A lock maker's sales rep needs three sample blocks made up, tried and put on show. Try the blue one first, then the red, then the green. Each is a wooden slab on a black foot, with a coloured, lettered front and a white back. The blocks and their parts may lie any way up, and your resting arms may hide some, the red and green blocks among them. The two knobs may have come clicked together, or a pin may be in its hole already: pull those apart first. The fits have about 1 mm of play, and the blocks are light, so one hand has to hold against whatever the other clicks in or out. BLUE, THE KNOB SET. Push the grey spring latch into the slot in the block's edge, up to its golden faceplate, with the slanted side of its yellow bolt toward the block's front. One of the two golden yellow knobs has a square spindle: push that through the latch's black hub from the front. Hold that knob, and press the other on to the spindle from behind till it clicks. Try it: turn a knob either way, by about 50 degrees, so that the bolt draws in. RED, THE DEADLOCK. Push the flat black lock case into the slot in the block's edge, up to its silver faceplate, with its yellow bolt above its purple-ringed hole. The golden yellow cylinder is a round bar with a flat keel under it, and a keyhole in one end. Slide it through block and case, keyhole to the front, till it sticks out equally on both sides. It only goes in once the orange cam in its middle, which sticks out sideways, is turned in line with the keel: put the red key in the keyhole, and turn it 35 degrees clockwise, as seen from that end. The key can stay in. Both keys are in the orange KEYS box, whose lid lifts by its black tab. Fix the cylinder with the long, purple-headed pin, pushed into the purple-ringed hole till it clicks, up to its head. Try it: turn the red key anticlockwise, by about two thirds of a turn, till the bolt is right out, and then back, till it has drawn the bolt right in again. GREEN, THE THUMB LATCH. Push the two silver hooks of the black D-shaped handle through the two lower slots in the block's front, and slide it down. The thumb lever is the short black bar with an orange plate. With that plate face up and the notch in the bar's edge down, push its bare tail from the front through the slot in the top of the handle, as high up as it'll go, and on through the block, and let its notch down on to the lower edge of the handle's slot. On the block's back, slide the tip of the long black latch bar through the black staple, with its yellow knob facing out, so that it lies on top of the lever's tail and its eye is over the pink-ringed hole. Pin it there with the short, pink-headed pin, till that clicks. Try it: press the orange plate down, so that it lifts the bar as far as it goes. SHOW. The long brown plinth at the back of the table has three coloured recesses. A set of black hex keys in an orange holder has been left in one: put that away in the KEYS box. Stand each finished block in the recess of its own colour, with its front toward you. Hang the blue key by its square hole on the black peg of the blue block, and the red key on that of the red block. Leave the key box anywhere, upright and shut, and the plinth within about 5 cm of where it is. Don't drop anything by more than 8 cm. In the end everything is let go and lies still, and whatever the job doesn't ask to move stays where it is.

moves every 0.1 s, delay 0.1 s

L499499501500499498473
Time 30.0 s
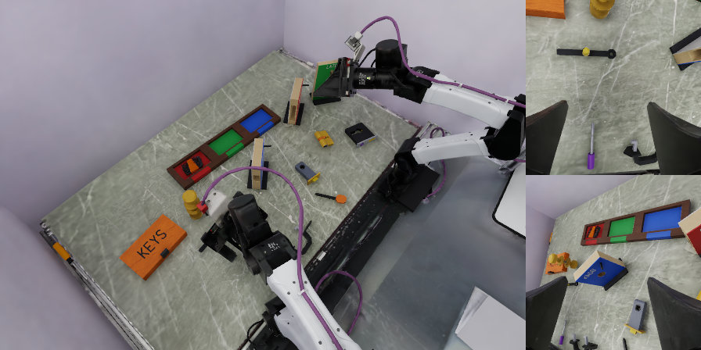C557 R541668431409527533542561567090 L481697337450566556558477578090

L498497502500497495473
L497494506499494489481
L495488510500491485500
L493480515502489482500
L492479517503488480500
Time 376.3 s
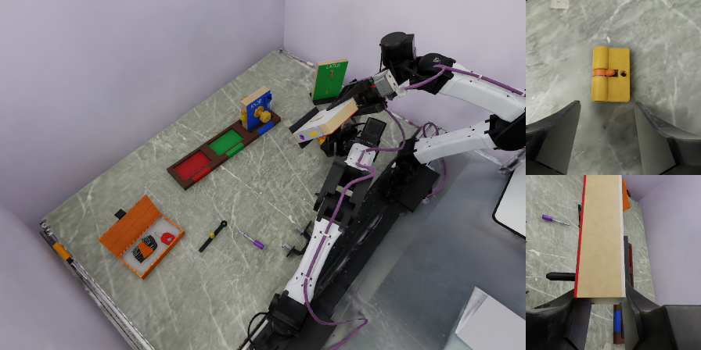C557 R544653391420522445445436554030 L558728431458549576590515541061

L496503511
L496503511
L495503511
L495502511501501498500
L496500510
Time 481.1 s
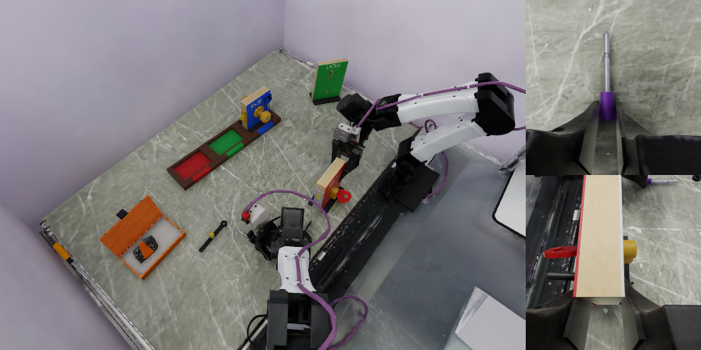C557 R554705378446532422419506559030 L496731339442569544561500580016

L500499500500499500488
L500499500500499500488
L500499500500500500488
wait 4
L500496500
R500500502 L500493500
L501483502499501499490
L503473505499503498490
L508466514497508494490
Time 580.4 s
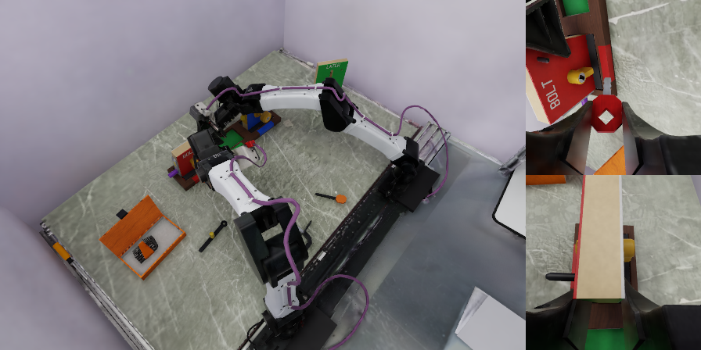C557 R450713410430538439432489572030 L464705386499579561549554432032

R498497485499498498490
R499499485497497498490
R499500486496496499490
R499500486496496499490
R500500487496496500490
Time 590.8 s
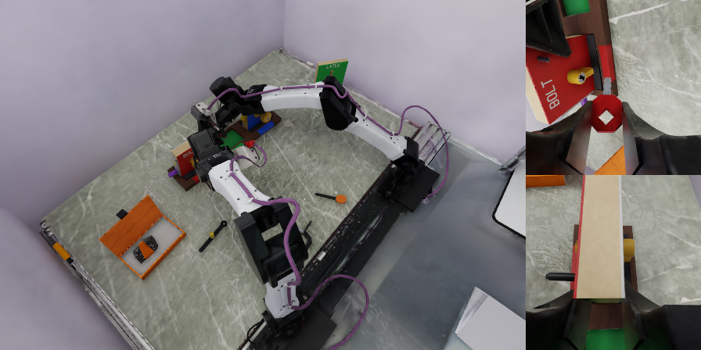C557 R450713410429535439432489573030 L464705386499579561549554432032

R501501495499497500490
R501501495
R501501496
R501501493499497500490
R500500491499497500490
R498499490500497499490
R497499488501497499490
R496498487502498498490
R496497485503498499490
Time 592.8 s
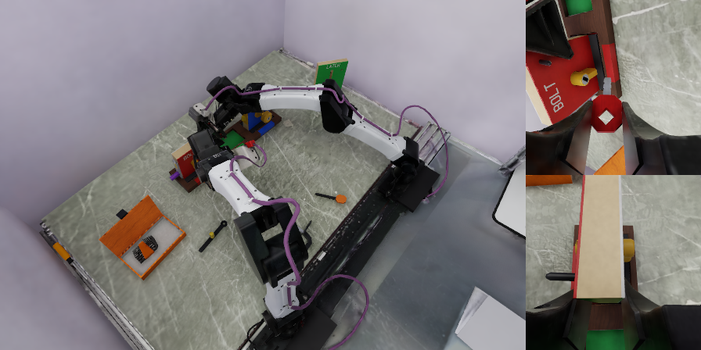C557 R451713408432538437430492571030 L464705386499579561549554432032

R498502493
R498502493
R498502492
R498501492
R498501492
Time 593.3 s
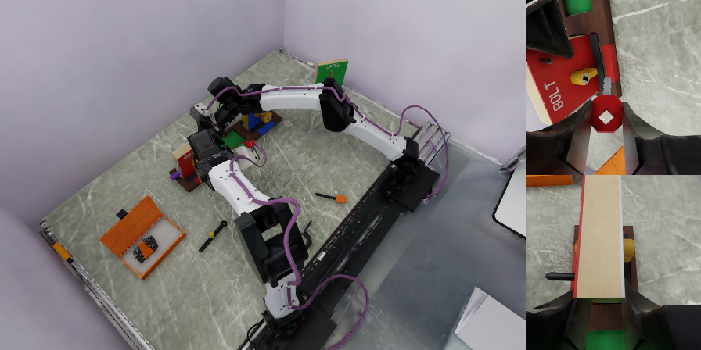C557 R451713409432537437430492571030 L464705386499579561549554432032

R498501493
R498501493
R498501493
R498501493
R498501493
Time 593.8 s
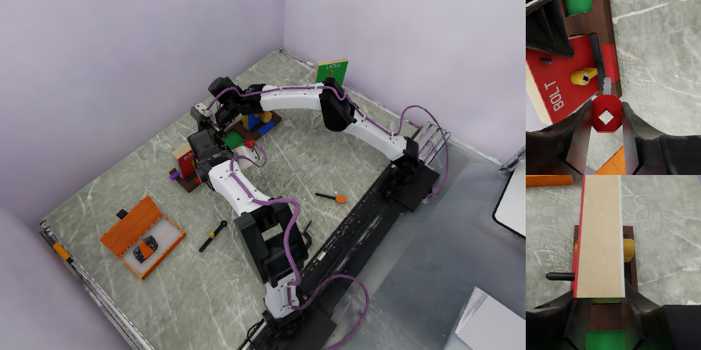C557 R451713408431536437430491571030 L464705386499579561549554432032

R498501493
R498501494
R498501494
R498501494
R498500494
R498498494
R499495495
R499491496
R500487498
R500484499
R500482501
R501481504502499499490
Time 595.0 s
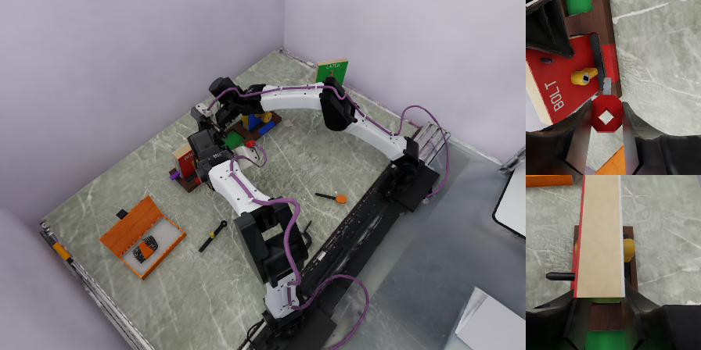C557 R451713408431536437430491571030 L464705386499579561549554432032

R501482506
R500484509502499500490
R499489512
R497495513502499503490
R493501518504500506490
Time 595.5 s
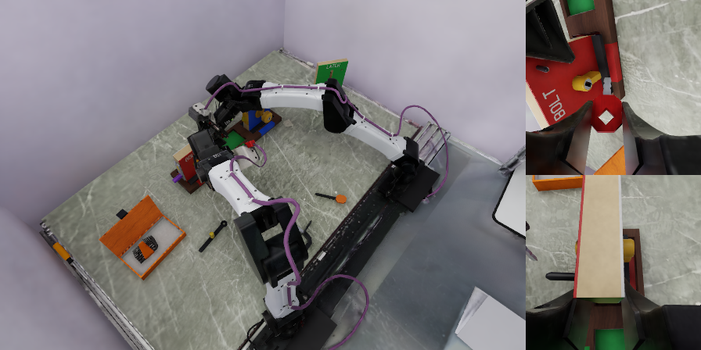C557 R454710404437541434427498569030 L464705386499579561549554432032

R488500528506503509490
R488501534507504510490
R488503534507504510490
R488504534507504509490
R487504534507505509490
R488504535507505509490
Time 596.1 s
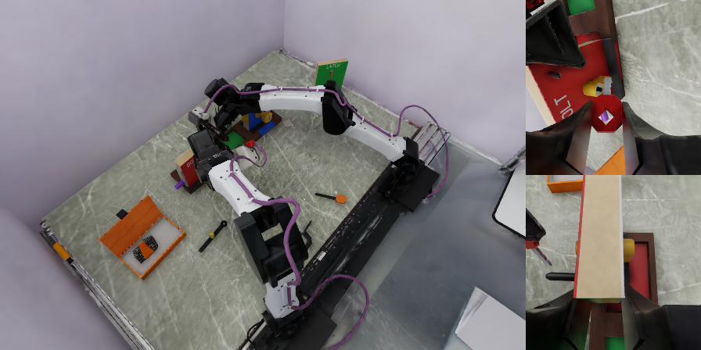C557 R454711401439540432425500566030 L464705386499579561549554432032

R488504535507505509490
R488504535507505509490
R488504535507505509490
R488504531507504509490
R489503529507504508490
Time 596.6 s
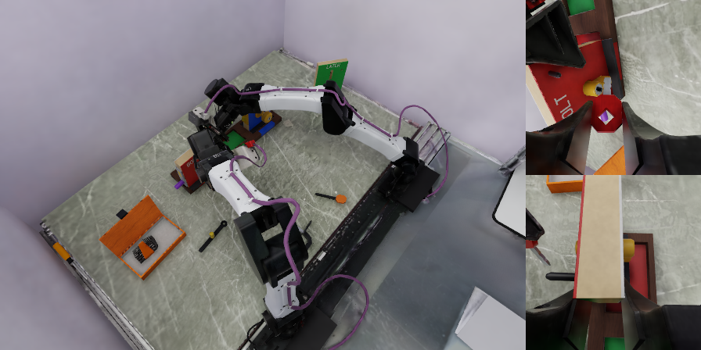C557 R454711401439539431425499566030 L464705386499579561549554432032

R490502526507505506490
R490501523507506505490
R492501518506506503490
R495502511504505501490
R497502503503503499490
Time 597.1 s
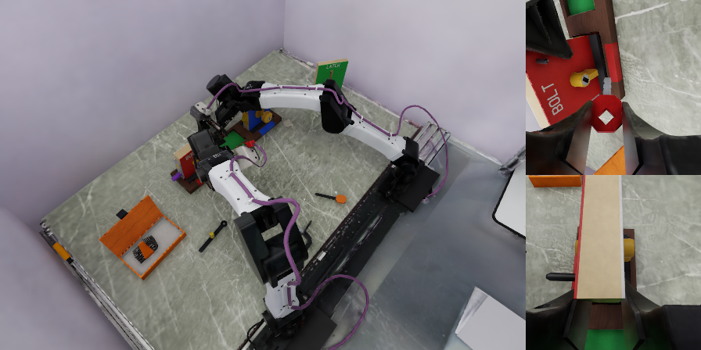C557 R451712408434538434427491568030 L464705386499579561549554432032

R501498496
R502498495
R503499495
R503499495
R503499494
R503499494
R503499496
R503499497
R503499498
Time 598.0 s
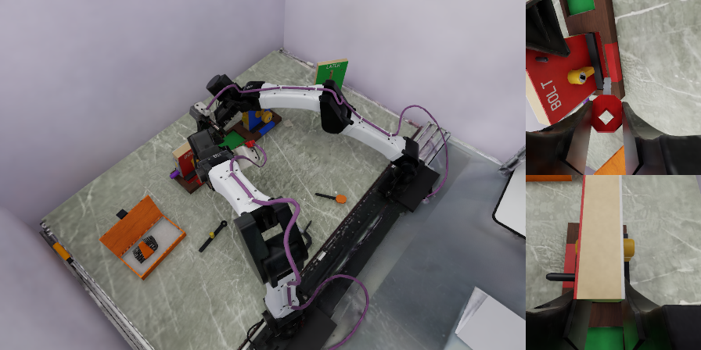C557 R451712410433539437428488569030 L464705386499579561549554432032

R503499498
R503499499
R503499496
R503499493499499498490
R503500491
R504500489
R504500487
R505500484500499498490
R505501483
R505501482499497498490
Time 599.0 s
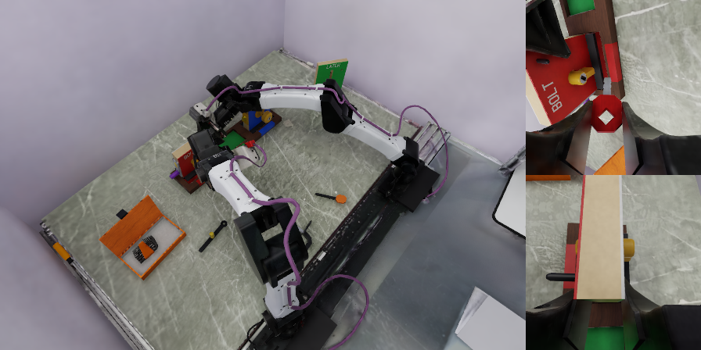C557 R451712409432540438429487570030 L464705386499579561549554432032

R505501483498497498490
R505501483498496498490
R505502484498496498490
R505502485498496498490
R506503487497497499490
R506504489497497499490
R506505489496497499490
R506506490496497499490
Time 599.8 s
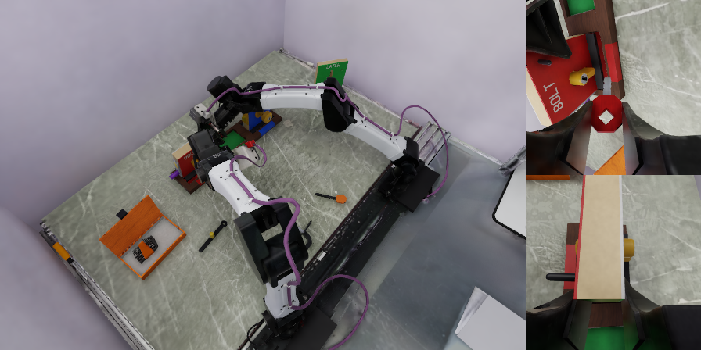C557 R451712409431540439430486570030 L464705386499579561549554432032

R507506490495497499490
R506506490495497499490
R506506490495497499490
R506506490495496498490
R506506490496496499490
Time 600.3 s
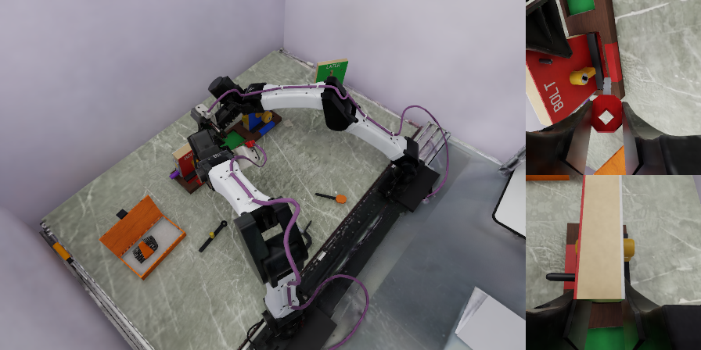C557 R451712409431539439430486570030 L464705386499579561549554432032

R506506490496496498490
R506506490496496498490
R505505490496497498490
R505504490497497498490
R504503492497497498490
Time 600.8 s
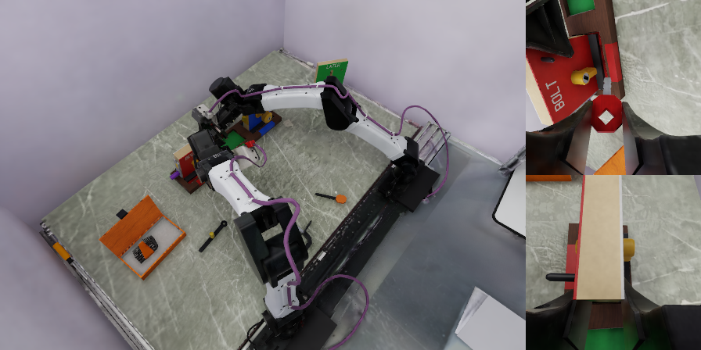C557 R451713408431538438430486570030 L464705386499579561549554432032

R504503492498498497490
R504503492498498497490
R504503493498498497490
R503503494498498498490
R503503494498498498490
R503503494498498498490
R503502494498498498490
R502502495
R502502495
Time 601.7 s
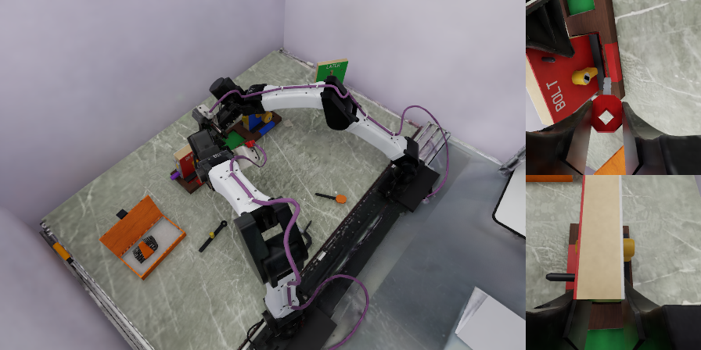C557 R452713408431537438429486570030 L464705386499579561549554432032

R502502495
R499502498
R499502498
R499502498
R499502498
R499502498
R499501499
R499501498
R499502498
R499501499
R499501499
R499501499500500500527
R499501499500500500527
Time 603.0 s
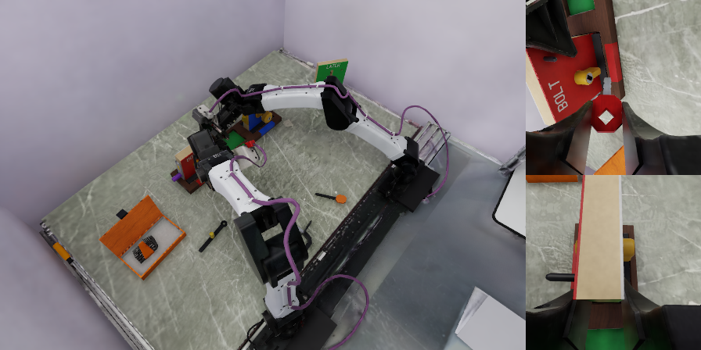C557 R452713407433538436428489569030 L464705386499579561549554432032

R499501499500500500525
R496500507503502503500
R495500510504503503500
R495500510504503503500
R495500510504503503500
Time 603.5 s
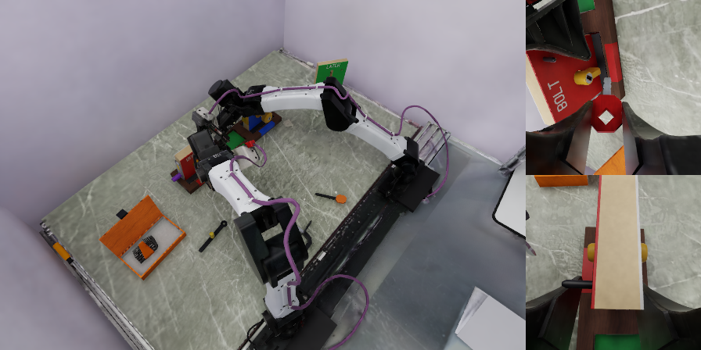C557 R454713404435537433426493567057 L464705386499579561549554432032

R496500509504502503500
R496500509504502503500
R496500509503502503500
R496499508503503503500
R497499508502502502500
R498498507502502501500
R500497505
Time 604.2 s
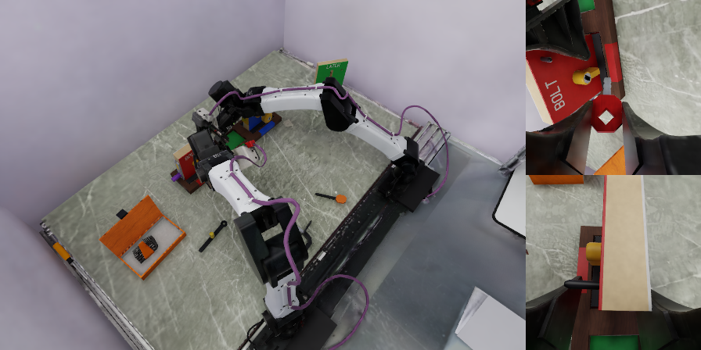C557 R453714405434537434427490568056 L464705386499579561549554432032

R500497505
R500497505
R500497504
R500497504
R500496503
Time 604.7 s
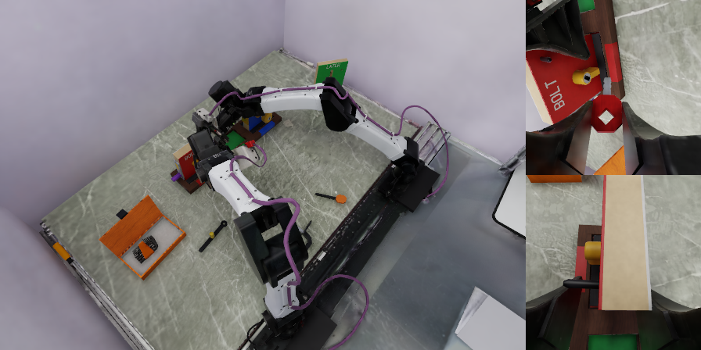C557 R452714405434538435427490568056 L464705386499579561549554432032

R500496503
R499496502
R499497501
R499497501
R499498500
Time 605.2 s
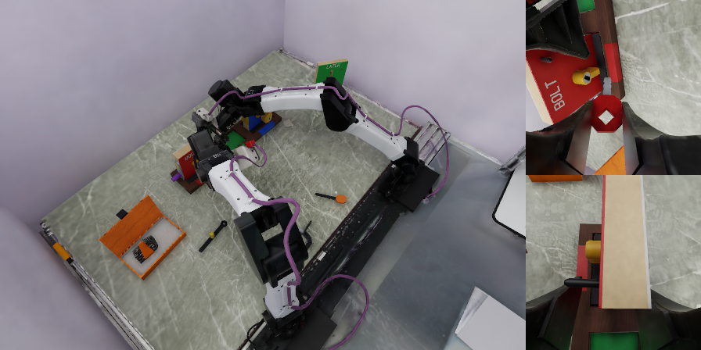C557 R453714405434539435428491568056 L464705386499579561549554432032

R499497500
R499498499
R499498500
R499498500
R499498500
R499498499
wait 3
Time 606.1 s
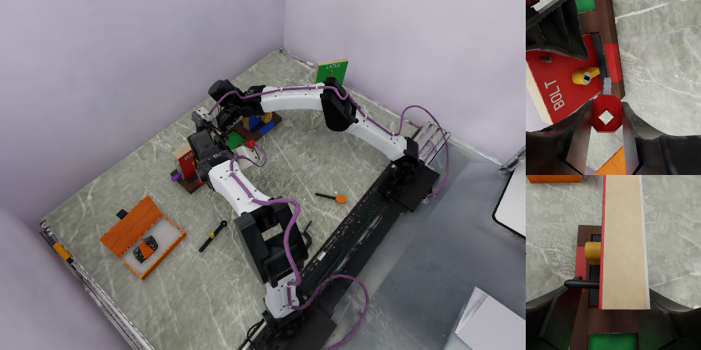C557 R452714405434538436428490568056 L464705386499579561549554432032

R503498501
R505496503
R513489510
R522481516
R526475518
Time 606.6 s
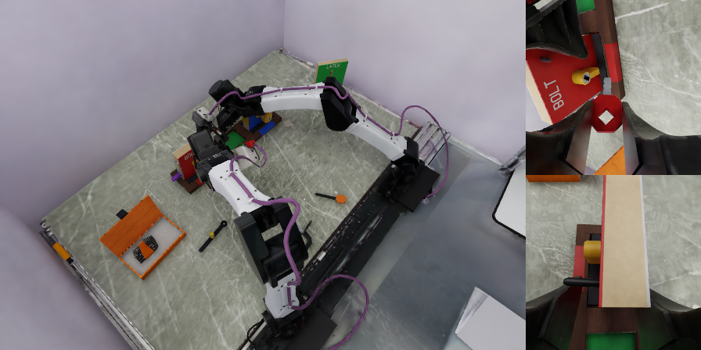C557 R453714407433538436428489569056 L464705386499579561549554432032

R525467518
R518469509
R513477501
R509487496
R508493496
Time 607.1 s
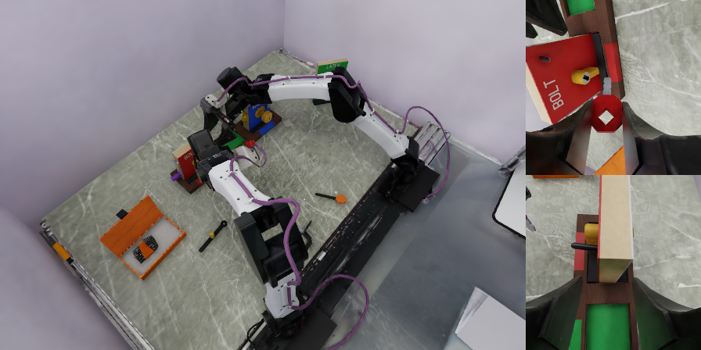C557 R458708413432538437429488569056 L464705386499579561549554432032

R508493497
R507492497
R506492497
R504490498
R502491499
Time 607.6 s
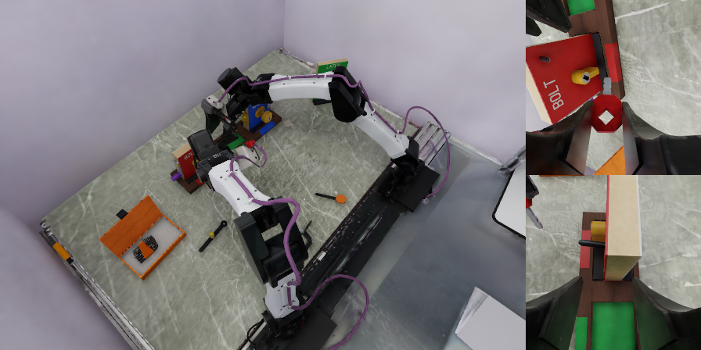C557 R460708412434539436428491569056 L464705386499579561549554432032

R500495500
hold
R499504500
R499504500
R499504501
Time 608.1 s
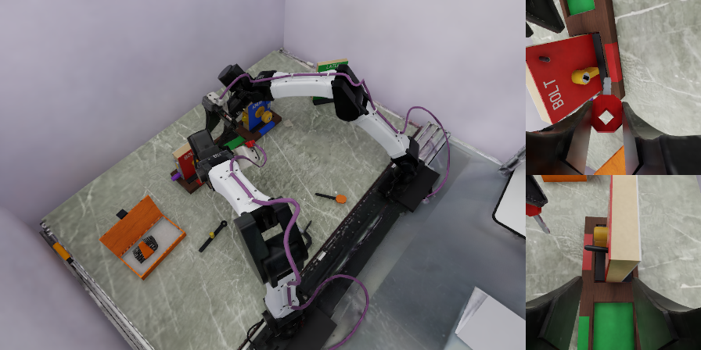C557 R460705412434538435427490568056 L464705386499579561549554432032

R499504501
R499504501
R499504500
R499504500
R499503501
R499503501
R500499501499501500474 L502496499503501500490
R501495501499501500474 L504493499505501500490
R504484502497503501482 L509484497511503499490
R507473502495504501500 L513474495517504498490
R511460503493505502500 L518462494523507498490
